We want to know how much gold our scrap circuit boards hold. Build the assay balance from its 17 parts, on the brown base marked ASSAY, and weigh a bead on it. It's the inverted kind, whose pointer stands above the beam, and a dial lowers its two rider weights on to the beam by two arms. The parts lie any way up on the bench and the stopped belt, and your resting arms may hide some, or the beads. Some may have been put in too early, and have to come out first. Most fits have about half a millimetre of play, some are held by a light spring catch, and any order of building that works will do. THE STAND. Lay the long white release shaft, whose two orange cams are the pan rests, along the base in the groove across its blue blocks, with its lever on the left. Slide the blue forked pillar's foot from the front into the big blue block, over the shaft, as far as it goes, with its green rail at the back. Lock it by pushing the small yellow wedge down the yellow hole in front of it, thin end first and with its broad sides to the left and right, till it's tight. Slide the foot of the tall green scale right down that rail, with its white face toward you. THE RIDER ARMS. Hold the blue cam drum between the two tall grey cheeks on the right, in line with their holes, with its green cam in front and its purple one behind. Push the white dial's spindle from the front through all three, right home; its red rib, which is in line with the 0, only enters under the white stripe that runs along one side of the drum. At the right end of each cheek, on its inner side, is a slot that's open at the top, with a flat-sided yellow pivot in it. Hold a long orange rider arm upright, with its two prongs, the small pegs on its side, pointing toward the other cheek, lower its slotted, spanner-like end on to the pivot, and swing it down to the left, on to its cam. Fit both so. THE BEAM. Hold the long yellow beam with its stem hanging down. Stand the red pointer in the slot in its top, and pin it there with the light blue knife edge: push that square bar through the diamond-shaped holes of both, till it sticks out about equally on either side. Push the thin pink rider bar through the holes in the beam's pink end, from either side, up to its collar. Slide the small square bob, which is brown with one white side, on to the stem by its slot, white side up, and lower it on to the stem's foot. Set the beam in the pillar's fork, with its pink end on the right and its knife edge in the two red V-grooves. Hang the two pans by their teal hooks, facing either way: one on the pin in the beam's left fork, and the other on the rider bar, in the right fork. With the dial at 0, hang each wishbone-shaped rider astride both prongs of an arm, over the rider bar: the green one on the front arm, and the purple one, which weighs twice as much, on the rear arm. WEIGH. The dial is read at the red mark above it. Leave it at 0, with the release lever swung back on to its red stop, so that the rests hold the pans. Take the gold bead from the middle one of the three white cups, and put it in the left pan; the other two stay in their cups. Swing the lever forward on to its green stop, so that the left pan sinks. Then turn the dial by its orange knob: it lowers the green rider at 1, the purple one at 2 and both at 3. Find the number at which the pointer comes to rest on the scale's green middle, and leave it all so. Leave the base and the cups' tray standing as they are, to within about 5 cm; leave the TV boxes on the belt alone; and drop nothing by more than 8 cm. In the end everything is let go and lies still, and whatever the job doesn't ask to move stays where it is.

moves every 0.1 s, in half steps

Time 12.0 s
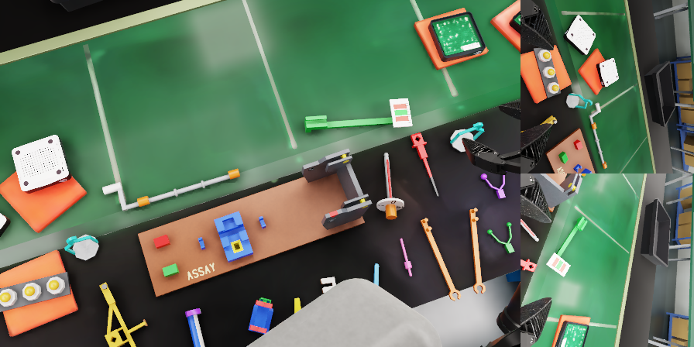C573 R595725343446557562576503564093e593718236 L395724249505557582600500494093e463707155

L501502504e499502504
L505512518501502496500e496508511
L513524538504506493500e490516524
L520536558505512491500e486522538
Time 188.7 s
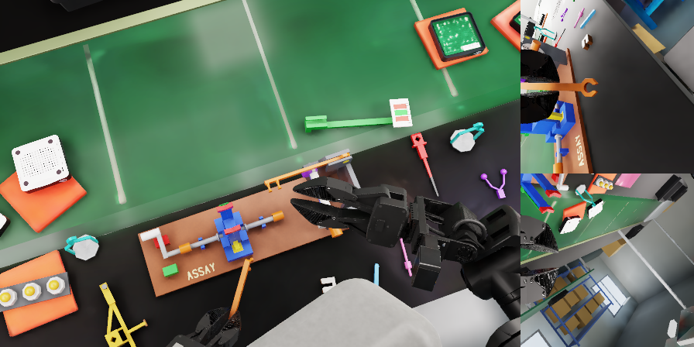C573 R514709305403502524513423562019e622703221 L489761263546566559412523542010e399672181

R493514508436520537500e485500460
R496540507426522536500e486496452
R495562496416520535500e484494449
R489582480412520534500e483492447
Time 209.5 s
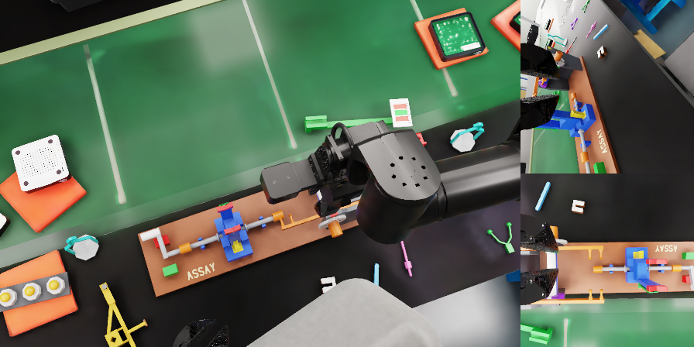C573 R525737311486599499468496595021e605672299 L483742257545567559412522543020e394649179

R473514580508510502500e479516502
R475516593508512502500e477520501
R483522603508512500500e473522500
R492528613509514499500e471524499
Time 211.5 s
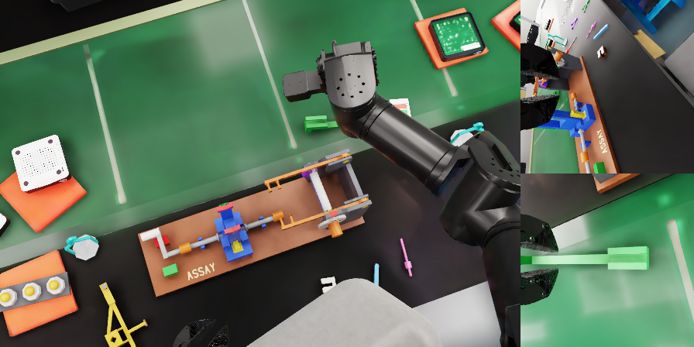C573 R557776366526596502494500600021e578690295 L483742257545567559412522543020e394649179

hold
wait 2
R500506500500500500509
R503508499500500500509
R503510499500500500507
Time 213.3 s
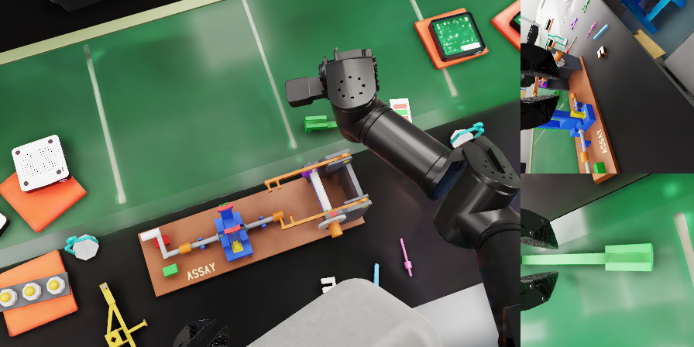C573 R559782366526596502494500600029e576691294 L483742257545567559412522543020e394649179

R501508498
R501508498
R501510498
R501508498
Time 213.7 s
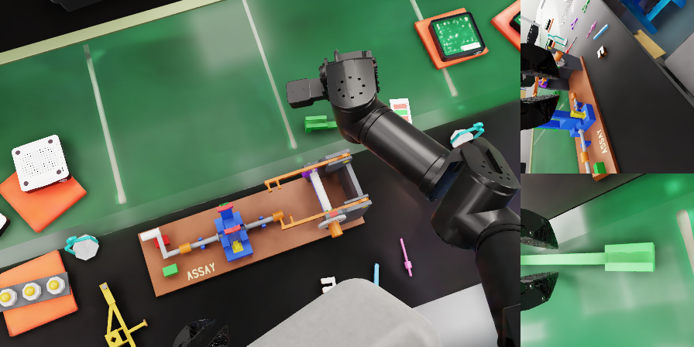C573 R559784366526596502494500600029e576691294 L483742257545567559412522543020e394649179

R499504497
hold
hold
hold
R498502499499500502471
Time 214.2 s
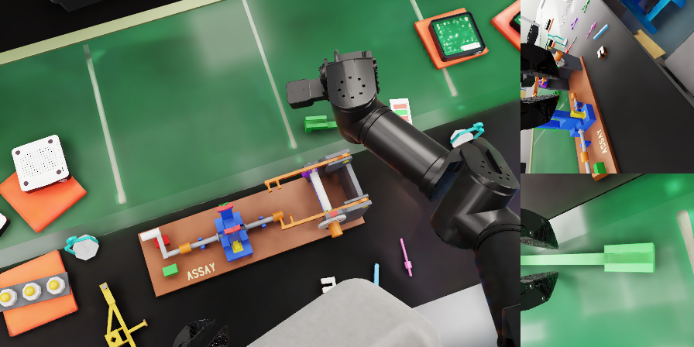C573 R559784366526596502494500600025e575692294 L483742257545567559412522543020e394649179

R499502497499500502471
R501500498500500500480
R502500501500500500487
R502500501500500500487
R502500501500500500487
R502492501
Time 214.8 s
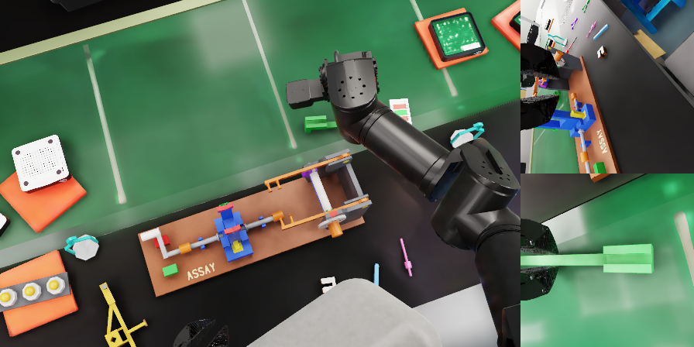C573 R559784365526597501494500600014e576692294 L483742257545567559412522543020e394649179

R502484501
R501462503
R499444502
R498436506
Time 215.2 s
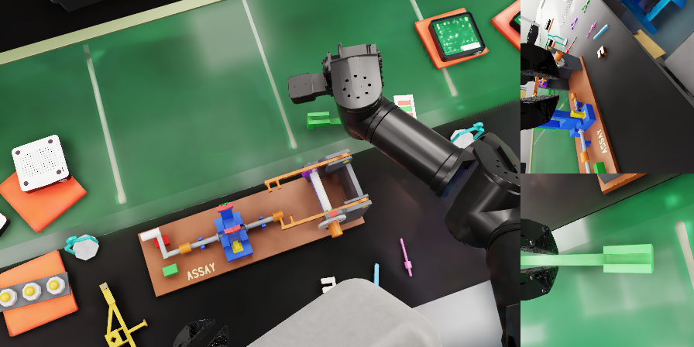C573 R559778365526597501494501600014e580691294 L483742257545567559412522543020e394649179

R496434507
R496458507
R498484506
hold
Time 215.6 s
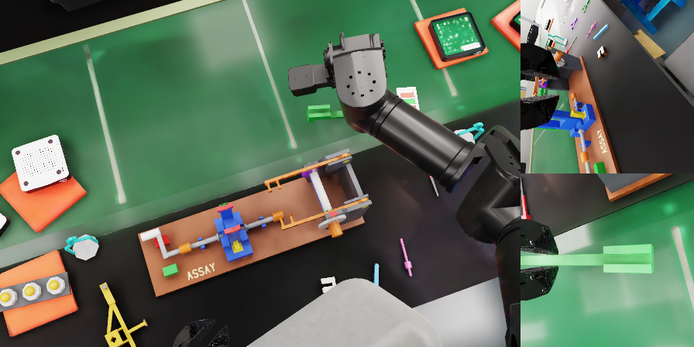C573 R559769365526597501493500600014e584689295 L483742257545567559412522543020e394648179

hold
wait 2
L489498495e501484498
L462494482498502499500e502440492
L423486470e512396483
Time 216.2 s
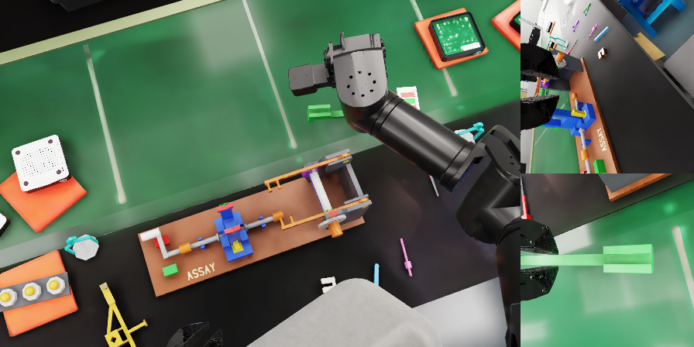C573 R559769365526597502493500600014e584689295 L479740255548566558413524544020e395641178

L395476468e526374470
L394468469e536384465
L424474481501496504500e532424472
L465490491e515470486
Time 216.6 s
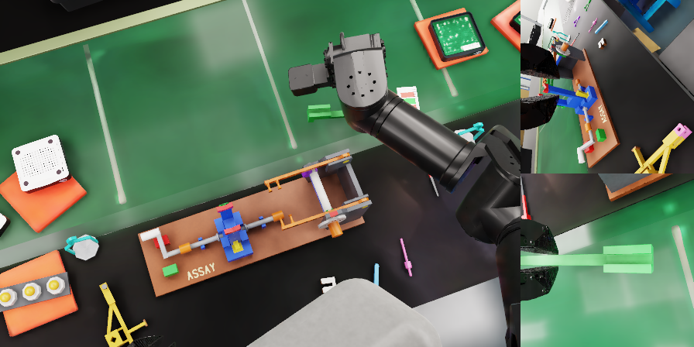C573 R559769365526597502493500600014e584689295 L462735250546567558413523543020e400622173

L493498496
hold
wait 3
R495500503503496499490e498502499
R487498509511484493490e502508494
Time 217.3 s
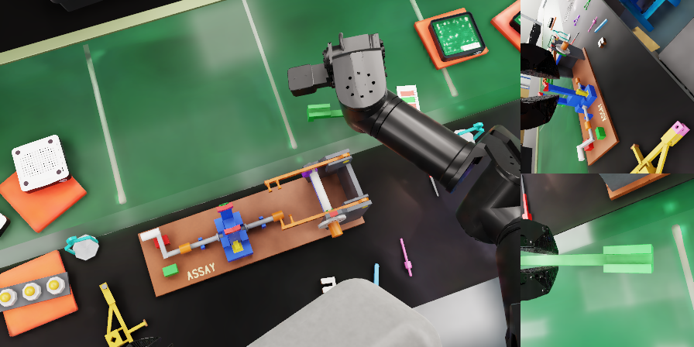C573 R559769366527596505491498600014e584689295 L462734249546567559412522543020e401621172

R469494511520470489490e509516486
R448492507527456487490e515524479
R426484502531448487490e518528474
R405474489535444490490e518530470
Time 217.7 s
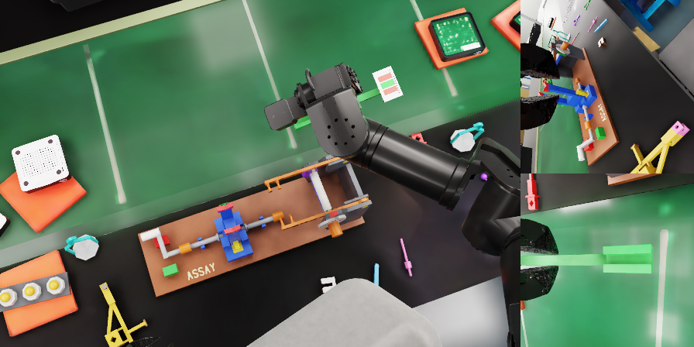C573 R549765369531590530464481591014e587693292 L462734249546567559412522543020e401621172

R387464471537442495490e523532467
R381458453536444499490e523530465
R383454439532448504490e523526467
R398452437527456506490e521520473
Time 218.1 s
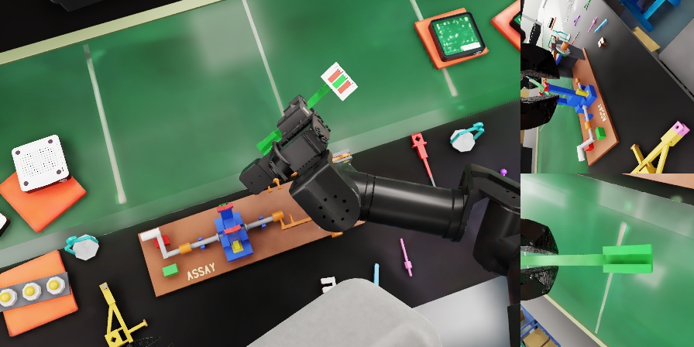C573 R525754363513576564432460561014e591699285 L462734249546567559412522543020e401621172

R425460443519468506490e515516478
R455476461511482504490e509510486
R484494483504494501490e504504495
R497502495
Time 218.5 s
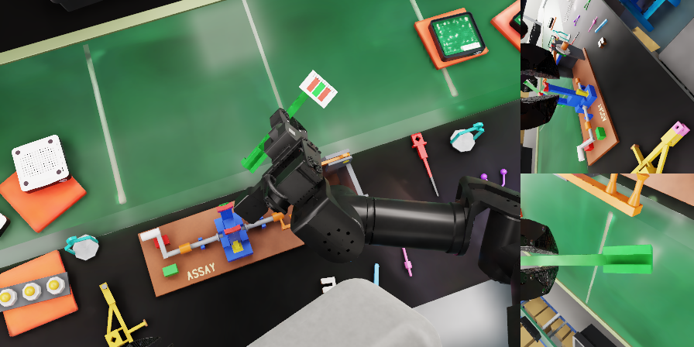C573 R515748355500569572425452546014e593701282 L462734249546567559412522543020e401621172

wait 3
R498500499500498500490e500500500
R492494498506494495490e498502499
R483486495514490490490e492502500
R472482489519486485490e487504500
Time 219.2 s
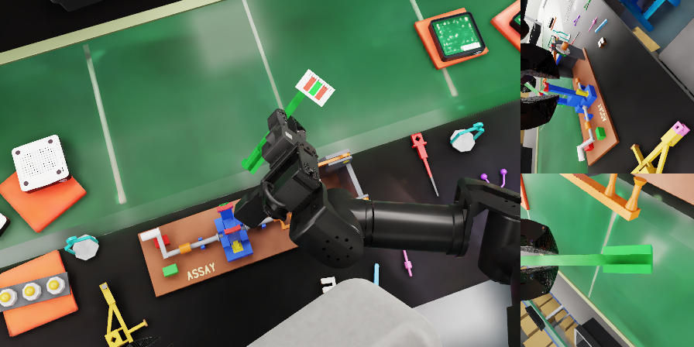C573 R513746355500564577421453539014e593701282 L462734249546567559412522543020e401621172

R463474484524482482490e484504499
R458466481530478478490e484504499
R451460475535476475490e481504500
R447454469539476476490e479506500
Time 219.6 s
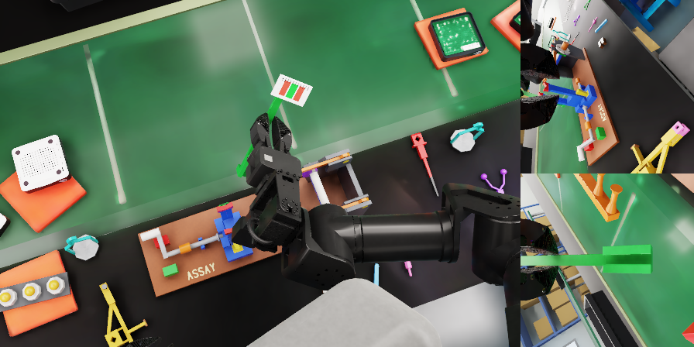C573 R505738350496544590409461515014e589702282 L462734249546567559412522543020e401621172

R443450461541476475490e477506499
R441446453543476476490e477504499
R440442444545476476490e479504500
R444442437546478479490e479504500
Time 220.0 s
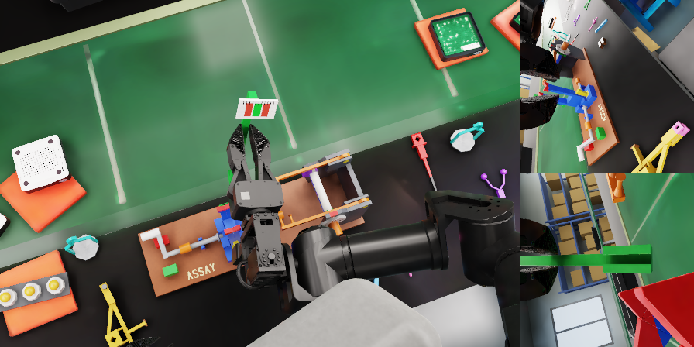C573 R493726340486514598403477489014e585703282 L462734249546567559412522543020e401621172

R447444433545480483490e479504500
R454448431543482484490e481502500
R460452433539484489490e483502501
R465458437536486492490e485502500
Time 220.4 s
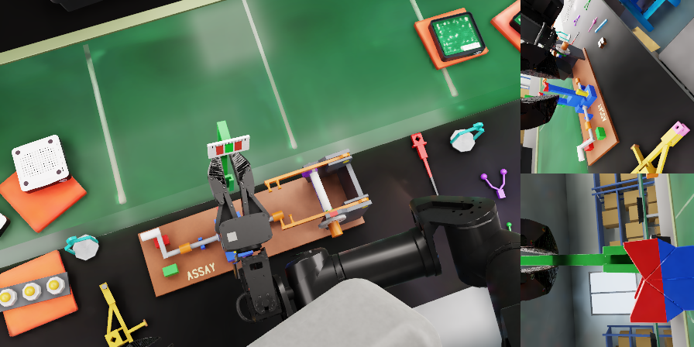C573 R485716328475488596404491474014e582703282 L462734249546567559412522543020e401621172

R473466446530488492490e487502500
R481476459520492496490e492500500
R489484476513496500490e494500500
R493492489e496500501
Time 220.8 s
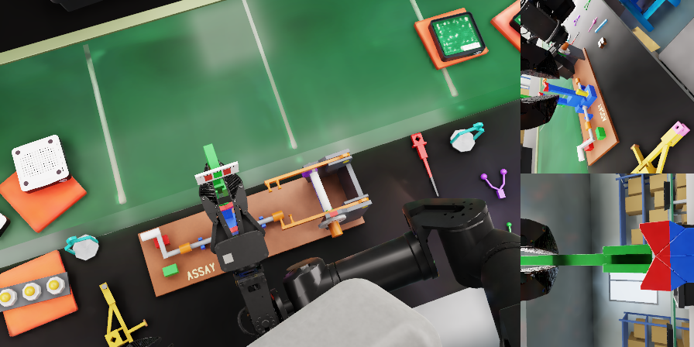C573 R482710319469474591405499467014e580704281 L462734249546567559412522543020e401621172

hold
hold
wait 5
R501504498
R502506494
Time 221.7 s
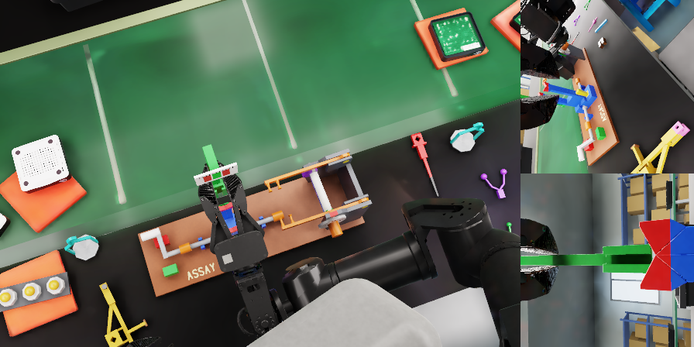C573 R481710319469473591405500467014e580704281 L462734249546567559412522543020e401621172

R502508492
R502510492e515520471
R502510492e518522468
R509514497
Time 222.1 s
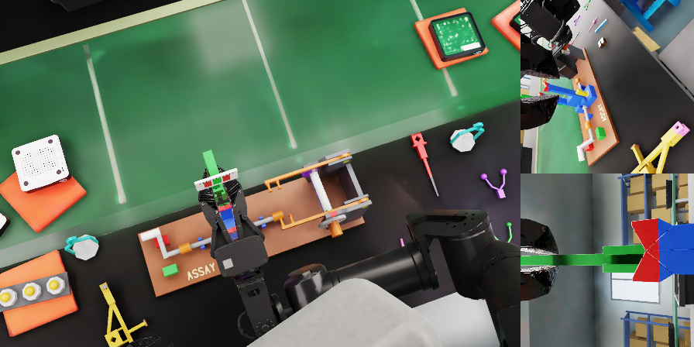C573 R481711317468473591406499467014e581707277 L462734249546567559412522543020e401621172

R507510498
R506508495
R506510495e512510483
R506510495e513512479
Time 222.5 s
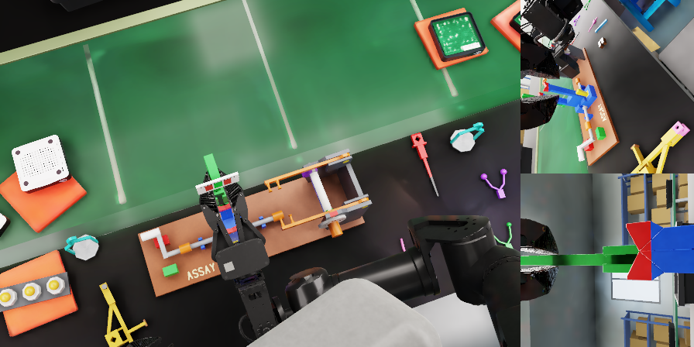C573 R482712316468472591406499467014e582708276 L462734249546567559412522543020e401621172

R507514498
R504512501
R502508501
hold
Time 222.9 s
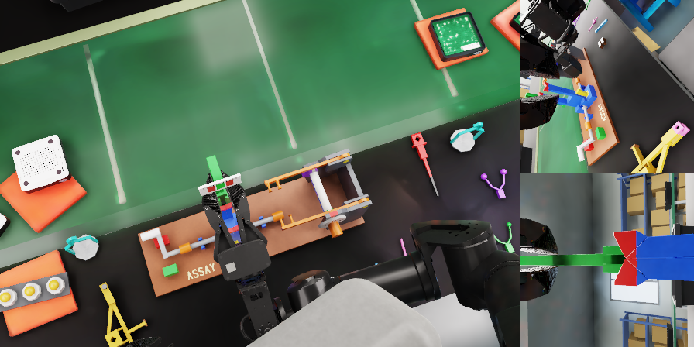C573 R483714316469473591405500467014e583709274 L462734249546567559412522543020e401621172

hold
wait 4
R500504500
R500508500
R500506500
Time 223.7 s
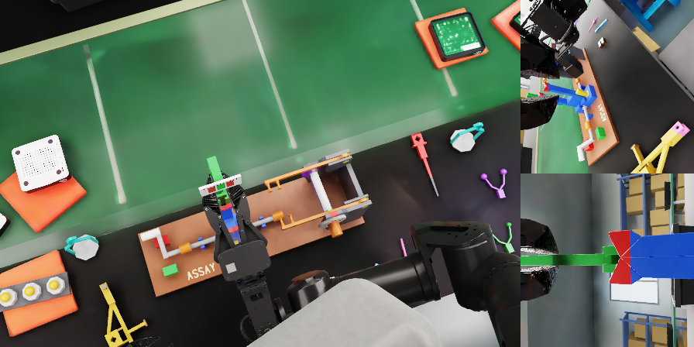C573 R483715316469473591405499467014e582709274 L462734249546567559412522543020e401621172

R500506500
R500508500
R500508500
R500510500
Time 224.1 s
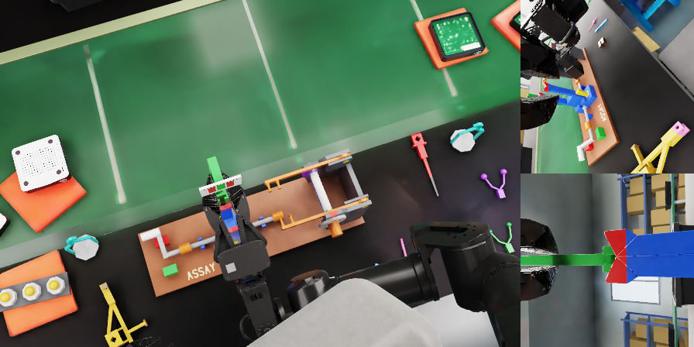C573 R482715316469472591406499467014e582709273 L462734249546567559412522543020e401621172

R500514500
R500500500500500500490
hold
hold
